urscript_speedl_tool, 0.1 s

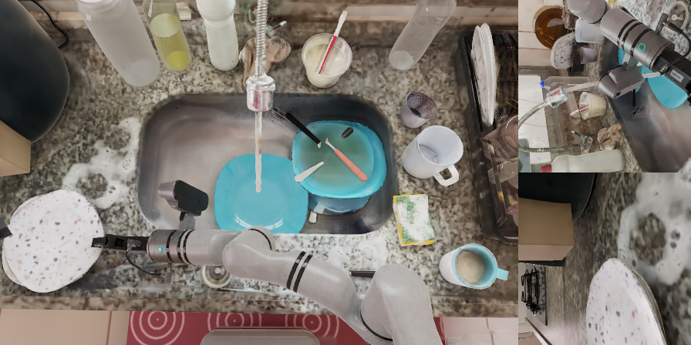R -299 732 83, -90 44 7, 44 90 -4, 16. L -381 552 81, 73 37 58, -29 93 -23, 19. Camera 909, 0 96 29, 100 0 0

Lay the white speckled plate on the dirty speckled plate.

speedl(in_tool([0.012, -0.071, -0.113, 0.00, 0.00, 0.00]), a=5) # right
rq_move(188) # right
speedl(in_tool([0.000, 0.000, 0.000, 0.00, 0.00, 0.00]), a=5) # left
rq_move(184) # left
